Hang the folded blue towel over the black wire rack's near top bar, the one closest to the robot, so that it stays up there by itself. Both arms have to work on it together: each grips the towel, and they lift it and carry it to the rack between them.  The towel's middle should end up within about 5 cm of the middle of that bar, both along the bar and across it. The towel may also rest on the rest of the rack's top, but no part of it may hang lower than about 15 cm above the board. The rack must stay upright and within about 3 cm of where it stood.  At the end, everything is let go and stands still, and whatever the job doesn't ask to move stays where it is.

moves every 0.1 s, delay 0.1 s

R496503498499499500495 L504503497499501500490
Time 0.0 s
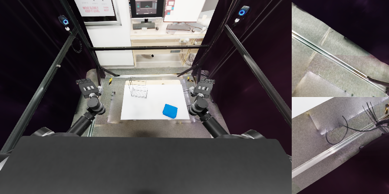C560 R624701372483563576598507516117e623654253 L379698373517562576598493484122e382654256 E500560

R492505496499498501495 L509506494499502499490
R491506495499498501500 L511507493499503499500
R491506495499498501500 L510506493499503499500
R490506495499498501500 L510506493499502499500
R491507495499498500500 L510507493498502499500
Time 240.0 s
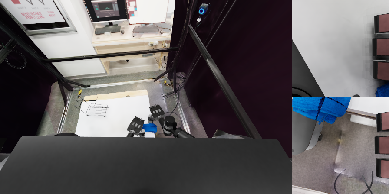C560 R516746331425565506552554566052e587649251 L481754302576565495542445428051e420646223 E500560

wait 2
R503503497500498500500 L497497501499501500500
R505507494500497500500 L494495501499503499500
R506509493 L496493504
R504510493500498499500 L498491508500502500500
R503511493 L500489509500503500500
R502507495 L500492507
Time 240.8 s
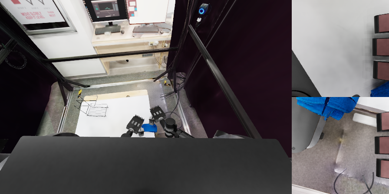C560 R518751328425566503550554568052e589649250 L480750305576565490538444426051e420645221 E500560

R502506496 L503496508500501500500
R502507496500499500500 L505498511
R502507496 L505498513500501500500
R502506496e493499494 L505498513500502500500
R501506496e492498494 L505498513
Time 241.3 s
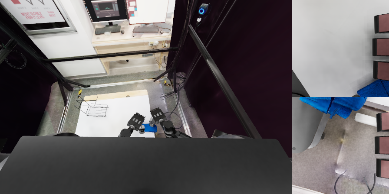C560 R519754326425566502549554568052e588649250 L482749310575565488536444426051e423644224 E500560

R500505496 L503498509500501500500
R501503497 L503500509
R501504496 L504502511
R500504496 L505501513500501500500
R500504496 L506501513
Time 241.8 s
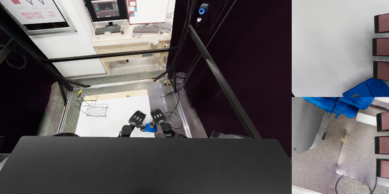C560 R519757324425566502549554568052e585649249 L484749316575565487535444425051e425644231 E500560

R500504496e492498495 L506501513500501500500
R500502498e492498494 L503500508
R500502495 L503504506
R500502493 L505508507
R500502493 L505508509
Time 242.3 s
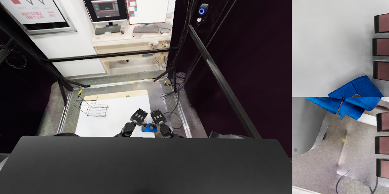C560 R519759322425566502549554568052e583648247 L487751321575564486534443425051e425644239 E500560

R500501492 L504508506e492503521
R499501490 L504507502e493502517
R499500491 L501505501
R499499492 L501501500
R499498495e498500490
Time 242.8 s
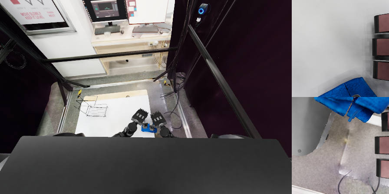C560 R519759318425566503550553569052e584649244 L489754322575565486534444425051e422645247 E500560

R499497497e498500491
R499495498
R500493500
R500492500
R500493499
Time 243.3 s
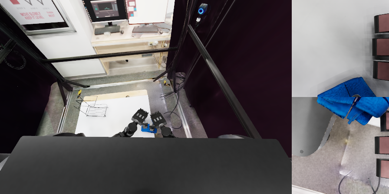C560 R519756317425566502549553569052e584649240 L489754322575565486534444425051e422645247 E500560

R500494499
R500496499
R500497499
R500496498
R500495498
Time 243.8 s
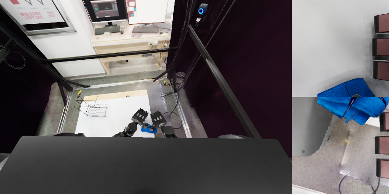C560 R519754316425566502549554569052e585650237 L489754322575565486534444425051e422645247 E500560

R500496499
R500497499
R500497498 Le495502502
R500498499 Le494502503
R500498499
